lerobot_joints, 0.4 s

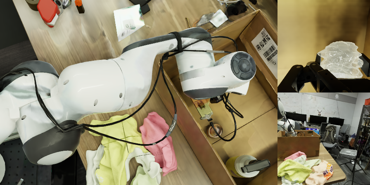R joints 25 65 -10 -57 19 118 -20, 711 283 79, -10 13 -99, -48 86 16, 65. Camera 494 0 1089, 0 25 -97, 100 -1 0
{"j1.pos": 24.5, "j2.pos": 65.3, "j3.pos": -9.9, "j4.pos": -57.3, "j5.pos": 19.2, "j6.pos": 118.4, "j7.pos": -19.6, "grip.pos": 77}

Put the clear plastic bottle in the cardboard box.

{"j1.pos": 23.5, "j2.pos": 67.7, "j3.pos": -9.0, "j4.pos": -54.0, "j5.pos": 19.6, "j6.pos": 118.0, "j7.pos": -20.4, "grip.pos": 30}
